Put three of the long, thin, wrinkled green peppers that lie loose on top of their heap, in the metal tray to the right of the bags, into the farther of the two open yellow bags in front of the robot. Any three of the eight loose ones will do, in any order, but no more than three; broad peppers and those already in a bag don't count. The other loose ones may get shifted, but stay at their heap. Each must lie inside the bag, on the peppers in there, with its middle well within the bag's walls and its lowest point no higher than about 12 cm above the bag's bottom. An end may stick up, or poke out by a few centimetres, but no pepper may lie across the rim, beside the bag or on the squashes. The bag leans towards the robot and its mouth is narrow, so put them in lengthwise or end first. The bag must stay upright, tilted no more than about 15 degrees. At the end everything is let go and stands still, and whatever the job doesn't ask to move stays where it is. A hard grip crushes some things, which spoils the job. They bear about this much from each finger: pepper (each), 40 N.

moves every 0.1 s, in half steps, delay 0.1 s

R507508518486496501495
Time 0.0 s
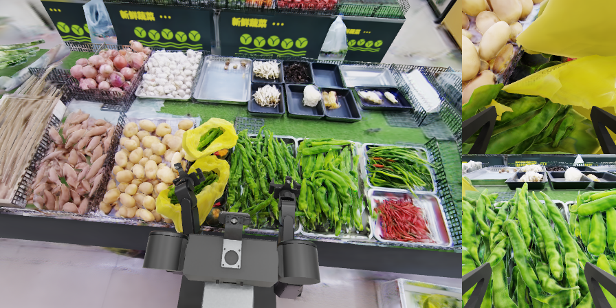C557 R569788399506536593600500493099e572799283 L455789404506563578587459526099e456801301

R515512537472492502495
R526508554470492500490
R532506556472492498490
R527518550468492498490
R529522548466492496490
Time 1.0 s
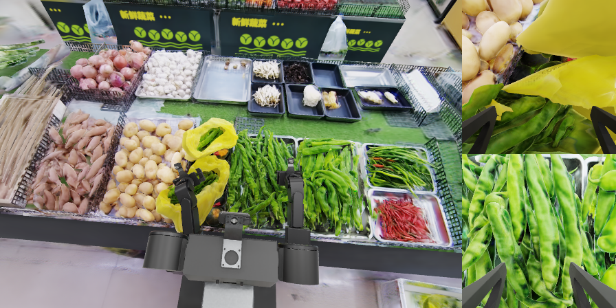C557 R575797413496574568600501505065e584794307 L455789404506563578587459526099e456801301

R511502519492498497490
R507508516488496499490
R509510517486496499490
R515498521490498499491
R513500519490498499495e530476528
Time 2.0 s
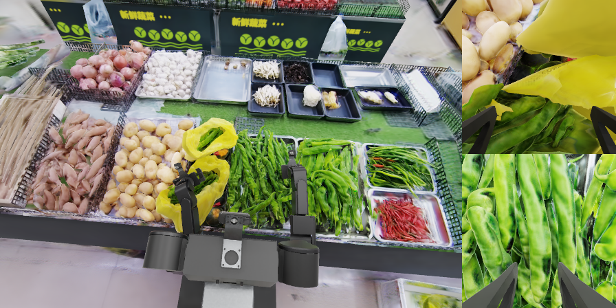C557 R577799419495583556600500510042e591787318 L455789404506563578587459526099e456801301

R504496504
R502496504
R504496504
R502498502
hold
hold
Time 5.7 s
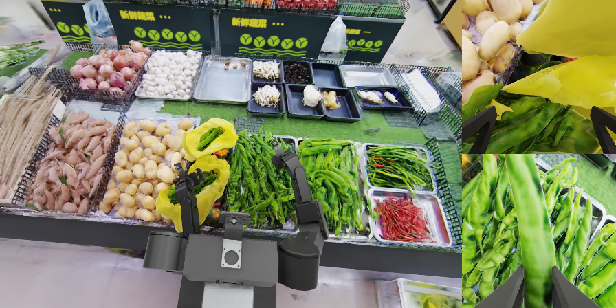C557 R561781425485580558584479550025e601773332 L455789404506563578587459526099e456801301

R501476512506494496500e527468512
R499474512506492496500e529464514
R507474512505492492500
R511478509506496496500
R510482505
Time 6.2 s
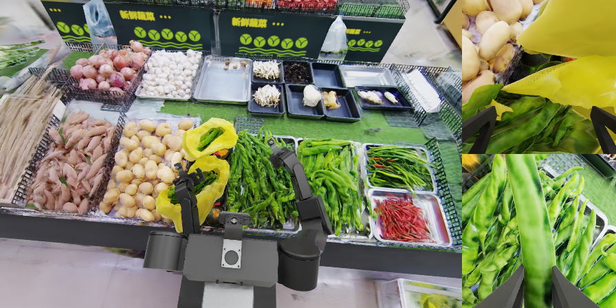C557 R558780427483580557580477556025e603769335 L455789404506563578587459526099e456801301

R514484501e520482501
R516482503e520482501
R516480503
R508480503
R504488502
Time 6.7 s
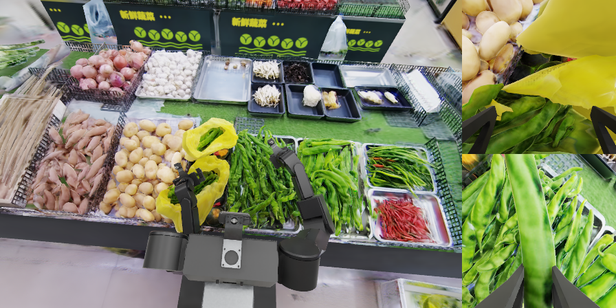C557 R559780427484580558579475556025e604768335 L455789404506563578587459526099e456801301

R504492500
R502492500
R498492500
R496494500
hold
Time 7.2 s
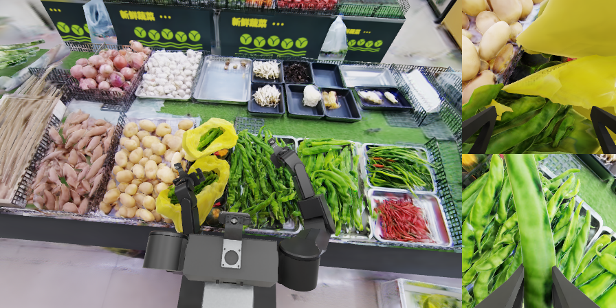C557 R559779427484580558579475556025e605767335 L455789404506563578587459526099e456801301

hold
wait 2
R490486505504486496500
R479468511507472489500
R479458519511468483500
R475464522509468483500
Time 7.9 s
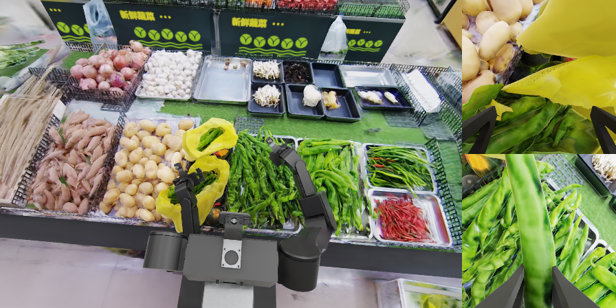C557 R555773429479577560570469565025e606764338 L455789404506563578587459526099e456801301

R475480520507470484500e510448535
R472482524507470485500e506448536
R472482524507470484500
R466482528509470485500
R456490529509470483500
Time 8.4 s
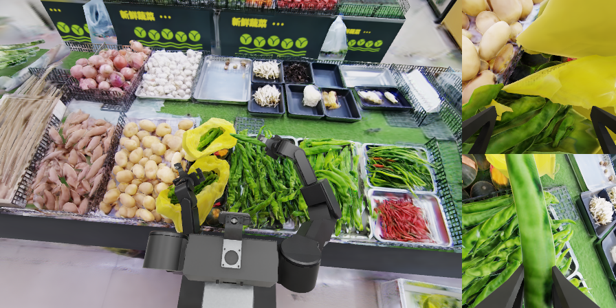C557 R547763433469573561542454578025e607752347 L455789404506563578587459526099e456801301

R448496532509470483500
R430500535509470487500
R428504535509472487500
R448508528503482490500
R446508526503484492500
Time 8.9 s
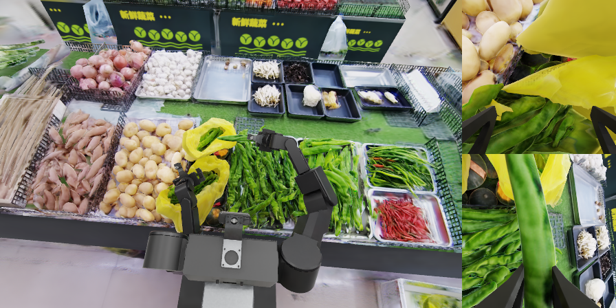C557 R533760440461570559515441580025e601743357 L455789404506563578587459526099e456801301

R440508532507482491500
R426508533505480492500
R422506531507478489500
R426508533507480487500
R430510533507482487500
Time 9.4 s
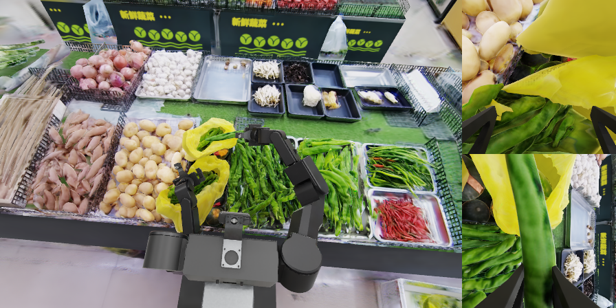C557 R517758447454568558497434575025e590736365 L455789404506563578587459526099e456801301

R430516533509478485500
R428520531511476485500
R451520523507486487500
R455534521509486483500
R454548525513478481500
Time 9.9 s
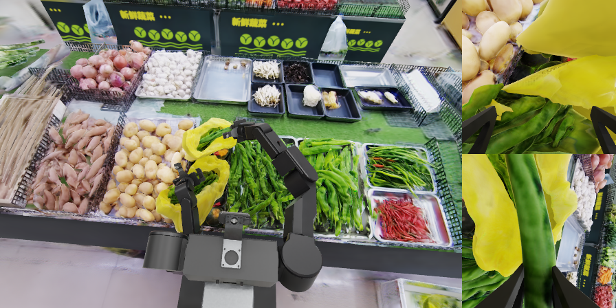C557 R502760453449566555477427565025e578726372 L455789404506563578587459526099e456801301

R461544517507486485500
R461544515509488485500
R461546521511484485500
R463554518509486481500
R465546514507490485500
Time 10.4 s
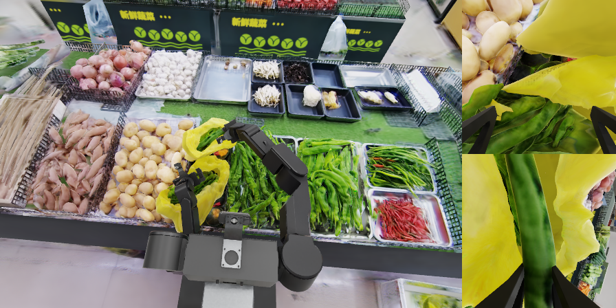C557 R491769457447565554459425551025e567723375 L455789404506563578587459526099e456801301

R475534514507492487500
R485532515505494490500
R487526513503496492500
R489522511503498492500
R491518509503498492500
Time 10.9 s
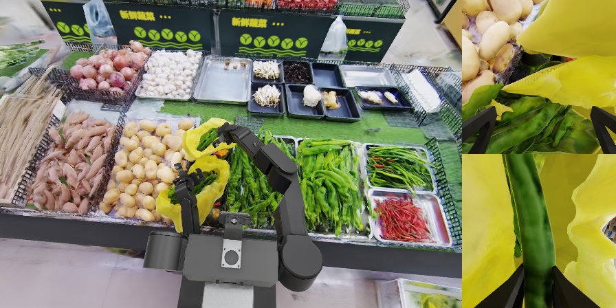C557 R485775459446566552451425544025e557722376 L455789404506563578587459526099e456801301

R490518507503498492500
R490518507504498494500
R488518505504496494500
R490520505504498494500
R494518502502500494524
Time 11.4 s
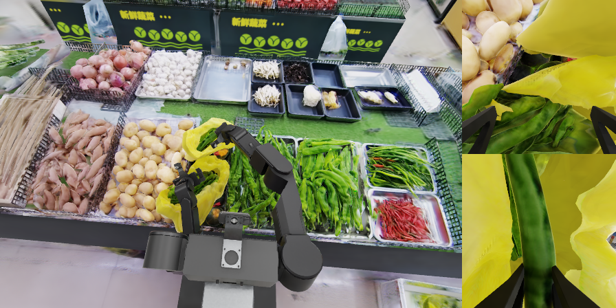C557 R483777460446566553447425540025e553722376 L455789404506563578587459526099e456801301

R494514498500500496524
R496514498500500496516
R498514498
R498514498
R498514498
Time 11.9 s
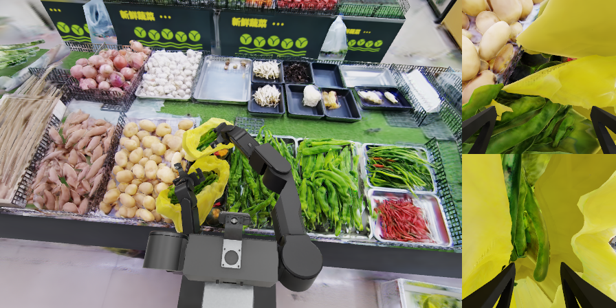C557 R483777460447566553447425539047e551722376 L455789404506563578587459526099e456801301

R498510500
R502506500
R504504502
hold
hold
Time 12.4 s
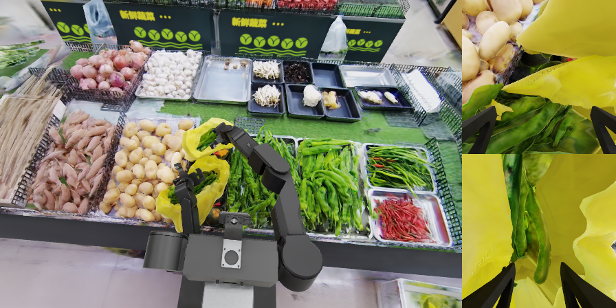C557 R482778460448566553446426539047e551722376 L455789404506563578587459526099e456801301

hold
hold
R517478487492512507500
R534456476485524515500
R532434466484522527500
R542442469486524525500
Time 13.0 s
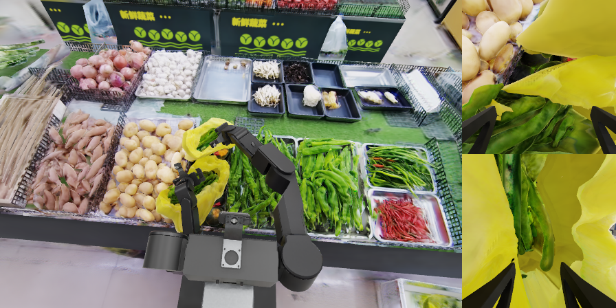C557 R487774458452568555454427550047e557723376 L455789404506563578587459526099e456801301

R540456467486524525500
R536464466484522525500
R542464471484524523500
R546464475486526523500
R546472473486526523500
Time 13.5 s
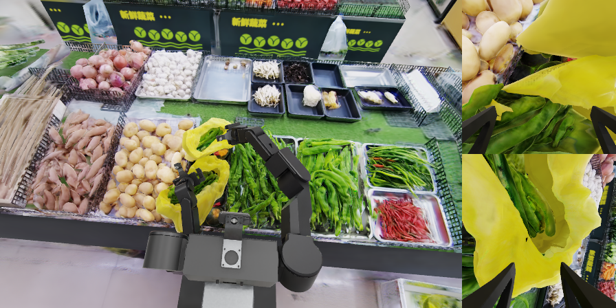C557 R498765452455569557482430569047e573731372 L455789404506563578587459526099e456801301

R546484469486526523500
R544498467486526523500
R544508465487528523500
R544520463487528523500
R541530459487526523500
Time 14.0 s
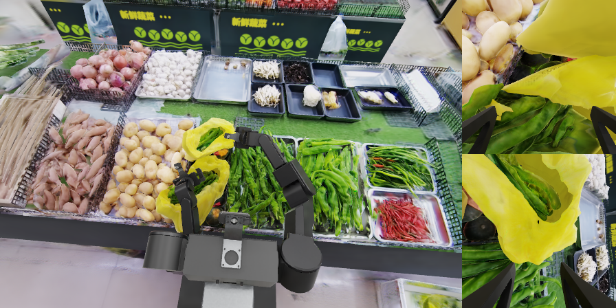C557 R509766445458570559513441579047e582746365 L455789404506563578587459526099e456801301

R540534461487528523500
R538536463487528523500
R534534466489528523500
R532532470489528523500
R528530472489528523500
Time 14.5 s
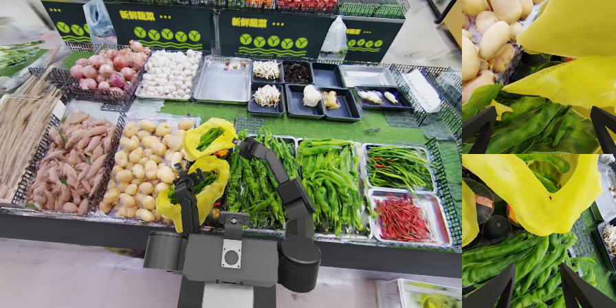C557 R517777438462570561544456578047e585763353 L455789404506563578587459526099e456801301

R530530476489528523500
R526532476487528523500
R522534476487528523500e485556449
R518536477490528525500e479554449
R509536477490528527500
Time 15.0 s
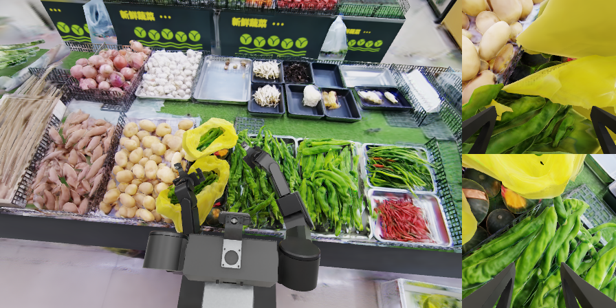C557 R525788433467571562570474567047e585775342 L455789404506563578587459526099e456801301

R507534480491524521500
R507524487495522518500
R505516490497518516500
R500504494499510510500
R500502496499508508500
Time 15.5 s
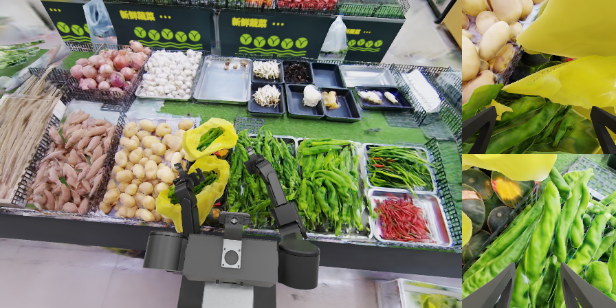C557 R527797429468571563584490553047e580784333 L455789404506563578587459526099e456801301

R502502498499510508500
R502508496499510508500
R502512494499508508500
R504510496499508508500
R504510496497510508500
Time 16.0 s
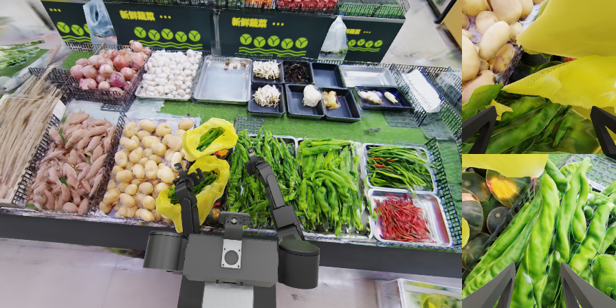C557 R528799429470570564588496547047e578786331 L455789404506563578587459526099e456801301

R502508496499508508500
R498504496500504506500
R502500498
R502496500
R502496500
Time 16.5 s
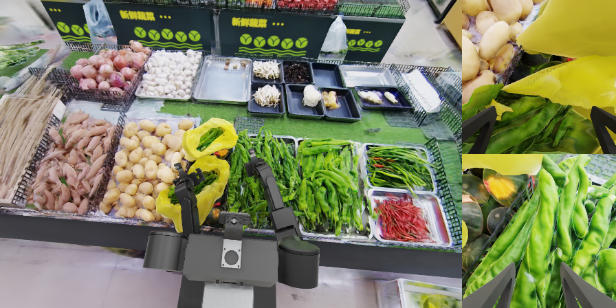C557 R528801428470570565590499543047e576787329 L455789404506563578587459526099e456801301

R502496500
hold
hold
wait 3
R496518504
R495540508
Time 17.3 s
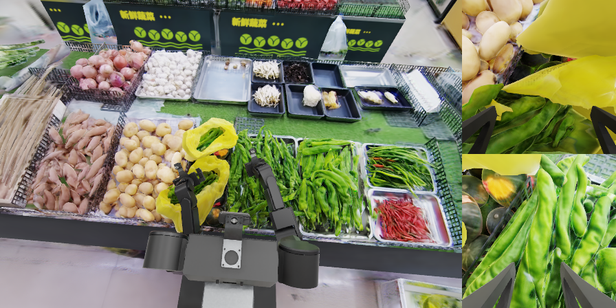C557 R528801429469569565590500543047e576788329 L455789404506563578587459526099e456801301

R493560509
R496572506492500497500
R492572505492498497500
R490568505494498496500
R494544502496500496495
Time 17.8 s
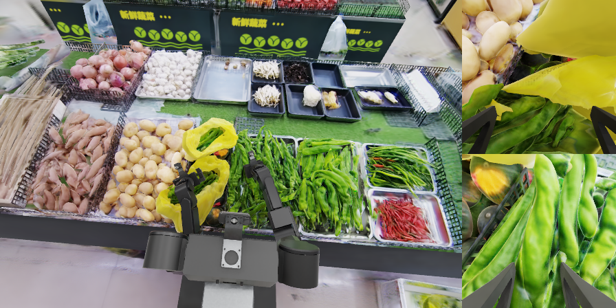C557 R527812432469568566591500542047e575788329 L455789404506563578587459526099e456801301

R496522500496500498495
R498504502498498498490
R498504500498498498490
R500506500498498498490
R500508500498500498490
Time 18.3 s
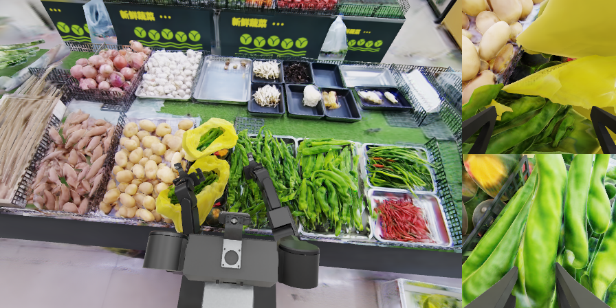C557 R527815431470569565591500542034e574788329 L455789404506563578587459526099e456801301

R500508500498500498490
R500508498498498498490
R500508498498498498490
R500508498498500500495
R502506498500500500495
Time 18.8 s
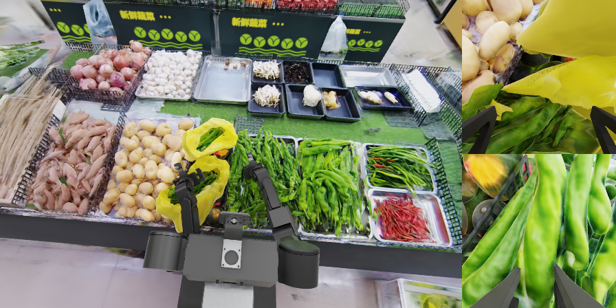C557 R526815432470570565591500542030e574788329 L455789404506563578587459526099e456801301

R507468491504498500495
R511434481508496499505
R515394487512492497500
R526364500516492495500
R547354519518490493500
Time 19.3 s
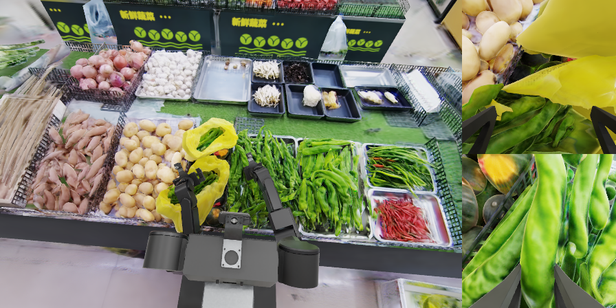C557 R527809427470573562589498546030e577787329 L455789404506563578587459526099e456801301

R560342532520488493500
R589360536517488489500
R594376532513488489500
R568420522510496493500
R531452514510500499500
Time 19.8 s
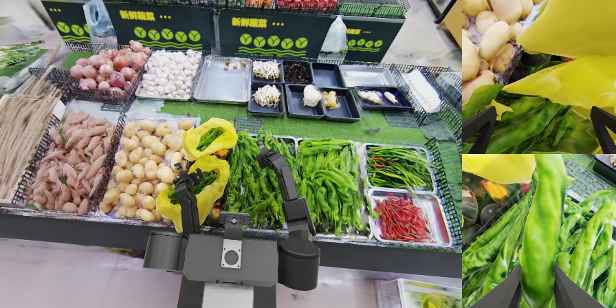C557 R542784432468572562582488556030e589778336 L455789404506563578587459526099e456801301

R504478502506500502500
R500484498
R500484498
R500486498
R498486498
R498486500
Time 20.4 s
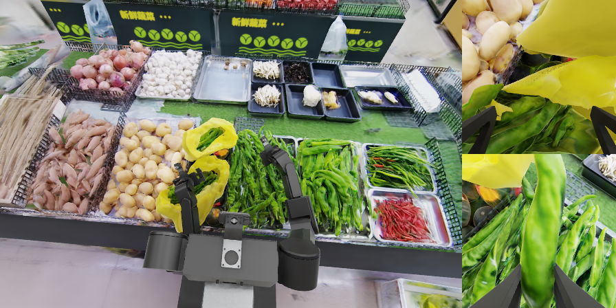C557 R544780433469571563582486556030e591776337 L455789404506563578587459526099e456801301

R498490500
R500494500
R500496500
hold
hold
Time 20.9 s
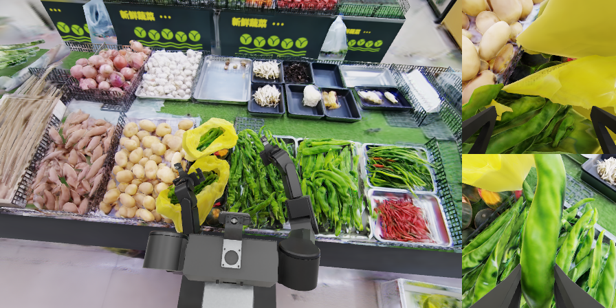C557 R544779433469570564581485556030e592775338 L455789404506563578587459526099e456801301

hold
R490488505505488492500
R481478509511476481500
R477474516511470477500
R486470523512472475500
R490478525510476473500
R483488521510474473500
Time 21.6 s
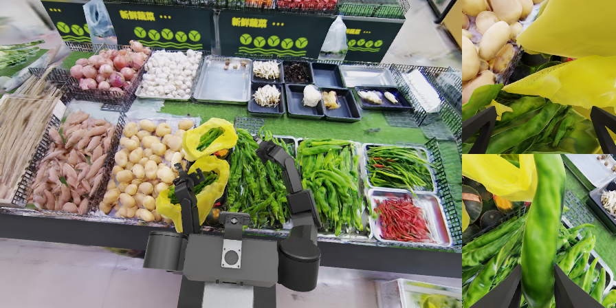C557 R536772435462568563564470571030e593769343 L455789404506563578587459526099e456801301

R480488525510474473500
R484486527510476473500
R484486527512476473500
R480488527512474475500
R474490528510474475500
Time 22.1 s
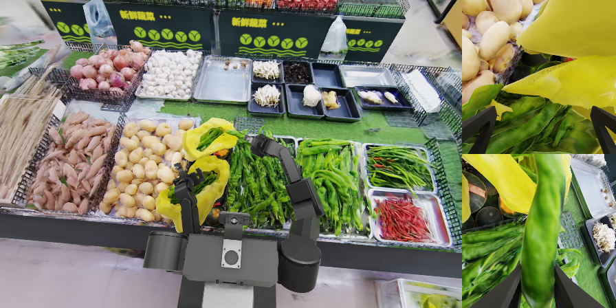C557 R528767438459568561536450579030e593758352 L455789404506563578587459526099e456801301

R472488532512476475500
R464486532512474475500
R452488529512472475500
R448486534513474477500
R450488533513474477500
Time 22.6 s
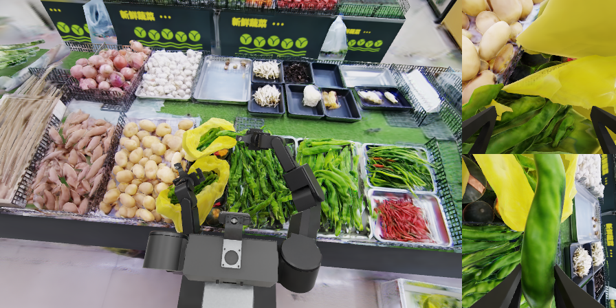C557 R519763444456567559505436577030e590745362 L455789404506563578587459526099e456801301

R450492535512474475500
R448496536514474475500
R446504536514474475500
R448512532514476475500
R450528531514478477500
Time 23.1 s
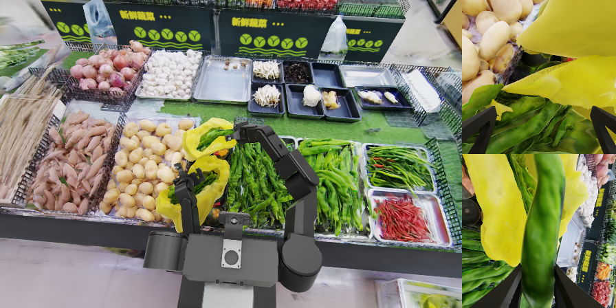C557 R505761451452567557474428564030e580730371 L455789404506563578587459526099e456801301

R448540530515476479500
R469538522509486483500
R474540524509490483500
R470536530513486483500
R468542526511486481500
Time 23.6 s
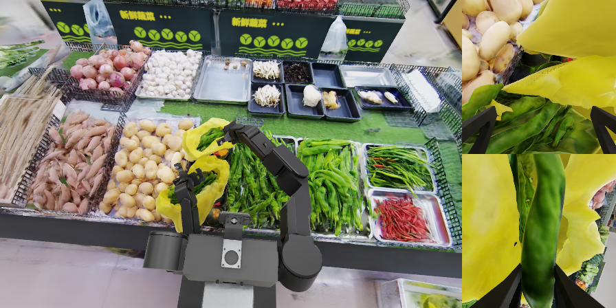C557 R493769456449566555455425549030e568725375 L455789404506563578587459526099e456801301

R471536520511490483500
R487528521509494485500
R497524520507496487500
R499520518505498490500
R497514514505498492500
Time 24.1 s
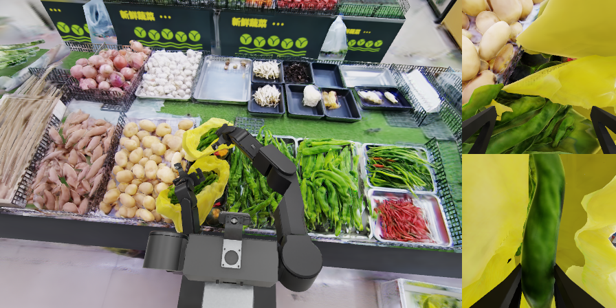C557 R485777458449567554444426538030e556724376 L455789404506563578587459526099e456801301

R497514514505498492500
R499514512503498492500
R499514512503500492500
R499512512505500492500
R499512510504498494500
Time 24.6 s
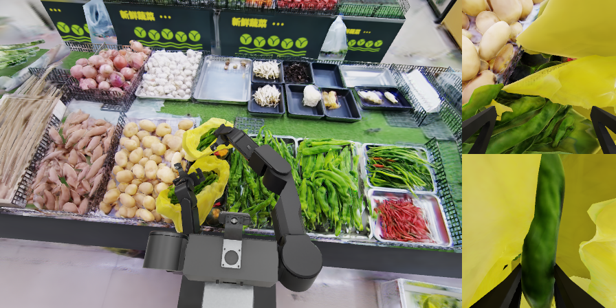C557 R482779459449567554441427535030e551723376 L455789404506563578587459526099e456801301

R505510508502500494524
R511506509502502494524
R511504507502502494516
R511504509504502494500
R509504507504502496500
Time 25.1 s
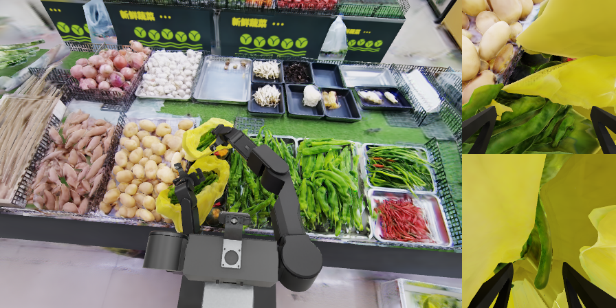C557 R481780460448567554440427533052e550723376 L455789404506563578587459526099e456801301

R509504507
R506502506
R504502504
hold
hold
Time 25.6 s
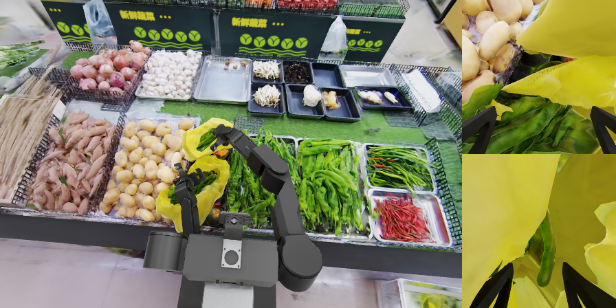C557 R483780461450567555439428533052e551723376 L455789404506563578587459526099e456801301

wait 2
R517476489492512507500
R536454476485526515500
R536434464484524527500
R548440469486526527500
R546450469486526527500
R542464461484524527500
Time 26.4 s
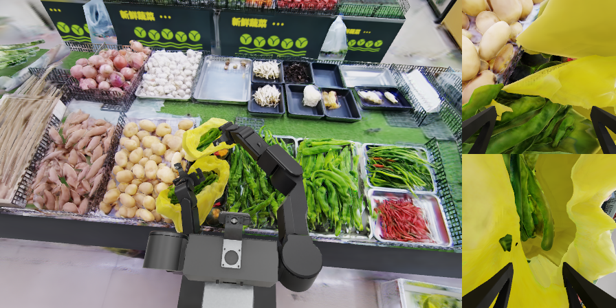C557 R492770456457568559458427554052e564726375 L455789404506563578587459526099e456801301

R546468465484526525500
R552464472486528525500
R551474477486528525500
R551484481486528525500
R551504485486528525496
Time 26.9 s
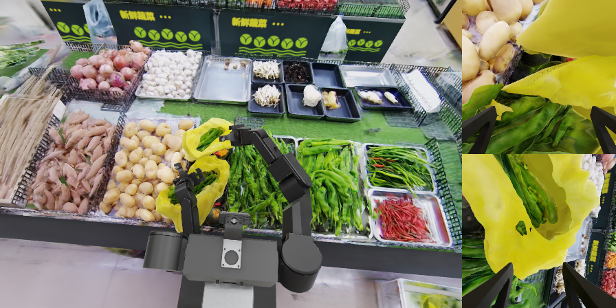C557 R503765449459569559488432572052e576738370 L455789404506563578587459526099e456801301

R555512488486528525500
R555526488486530523491
R556530492486530523494
R547534489486528525493
R550536493486530523500
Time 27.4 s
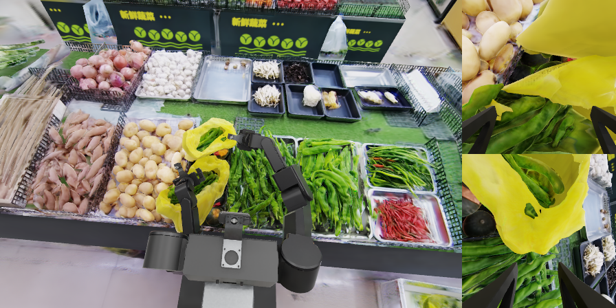C557 R513771447462570560520443580042e581752362 L455789404506563578587459526099e456801301

R545534491486530523500
R542530493488532525500
R538530493488530525500
R534532492488530525500
R530532492487530523500
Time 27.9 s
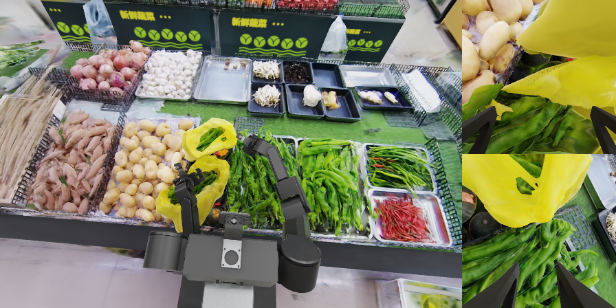C557 R523781446466571561552460576039e581764354 L455789404506563578587459526099e456801301

R525532490488530525500
R515532491488528527500
R511532491488528527500
R512530493489526523500
R510528493491522521500
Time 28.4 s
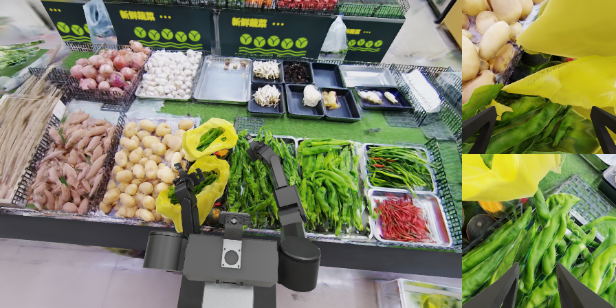C557 R530791445470573562577480561039e579773347 L455789404506563578587459526099e456801301

R508522495493518518500
R504512496495510512500
R502510498497510510500
R504512500497512510500
R504518496495510510500
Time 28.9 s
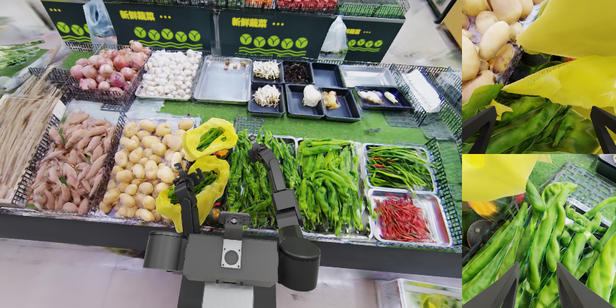C557 R531795445470572563585490551039e576777344 L455789404506563578587459526099e456801301

R506520496495510510500
R508518497495512510500
R506518498495510510500
R502514496496506506500
R504508498498504504500
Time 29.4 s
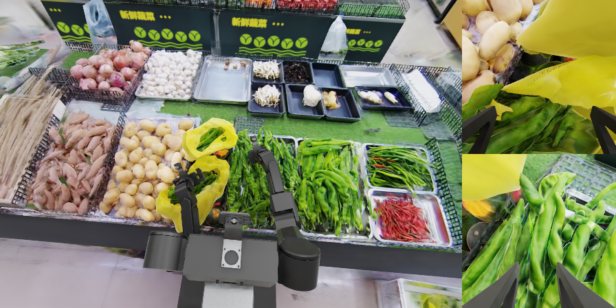C557 R532799444471573562589497545039e574779343 L455789404506563578587459526099e456801301

R502502498
hold
hold
hold
hold
hold
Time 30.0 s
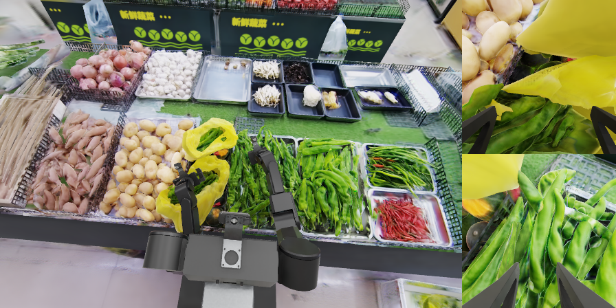C557 R532800444472573562590498543039e574779342 L455789404506563578587459526099e456801301

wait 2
R498520504
R495540508498500500500
R494560506492498497500
R495562508492498497500
R495558510494498496500
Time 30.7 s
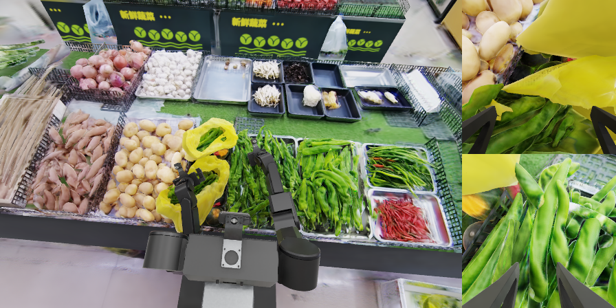C557 R531807445470573562590501543039e573779342 L455789404506563578587459526099e456801301

R493552513496500494500
R497530510498500494495
R496514504498498496495
R504506502498498496490
R504504502498498496490
